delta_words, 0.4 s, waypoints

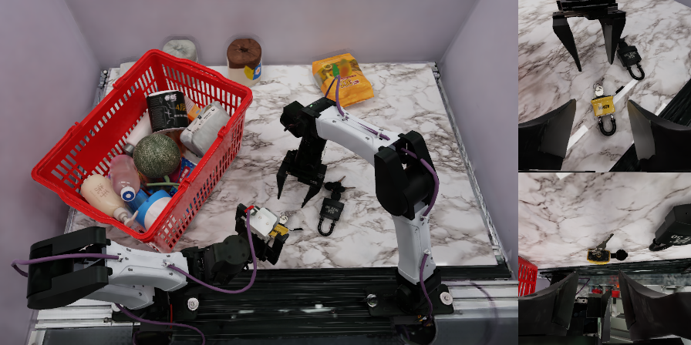R 86 865 413, -18 94 -30, 93 6 -36, 59. L 30 838 323, 64 23 74, 76 -1 -65, 76. Camera 938, 0 87 49, 100 0 0

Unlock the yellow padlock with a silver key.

R right 2 down 2 near 1 tipright 1 open 1 L down 2 tipleft 1 open 1
